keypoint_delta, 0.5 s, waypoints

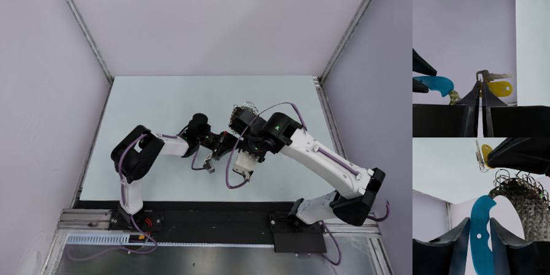R 160 676 409, 2 90 43, -90 -17 40, 27. L 120 765 417, 90 6 -43, 0 99 13, 2. Camera 939, -2 86 51, 100 2 0

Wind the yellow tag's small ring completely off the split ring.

R501503499482497505530507483 L500501501500494498500502498
